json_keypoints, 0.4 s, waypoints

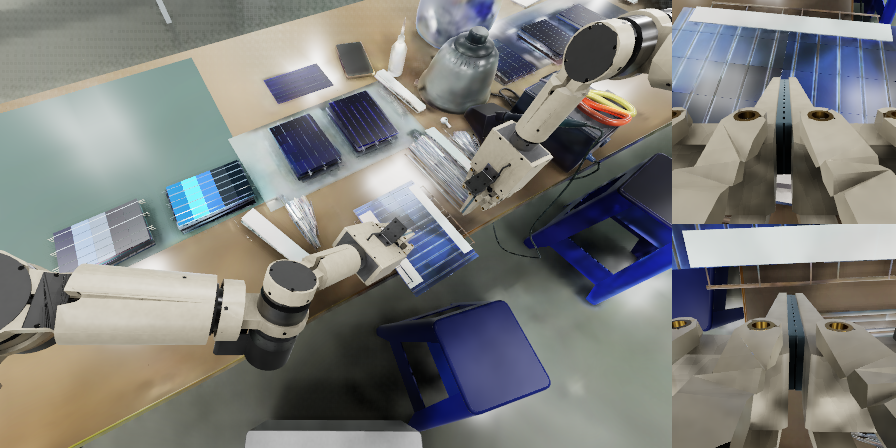R 683 -265 49, 0 2 -100, 88 47 1, 0. L 626 -138 36, 49 -60 -64, -78 -63 0, 0. Base. Head 0 62. Camera 382 0 542, 47 0 -88, 0 -100 1
{"right": {"points": [683.3, -266.8, 169.0, 674.7, -269.3, 48.9, 692.3, -259.9, 49.1]}, "left": {"points": [567.5, -66.5, 112.2, 618.0, -144.5, 35.6, 633.5, -131.8, 35.6]}, "base": [0.0, 0.0, 0.000], "head": [0.001, 1.081]}

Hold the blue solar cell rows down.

{"right": {"points": [683.9, -270.2, 165.5, 675.3, -272.7, 45.4, 692.9, -263.3, 45.6]}, "left": {"points": [567.4, -66.8, 112.4, 617.9, -144.5, 35.6, 633.4, -131.9, 35.7]}, "base": [-0.1, 0.1, -0.001], "head": [0.001, 1.079]}
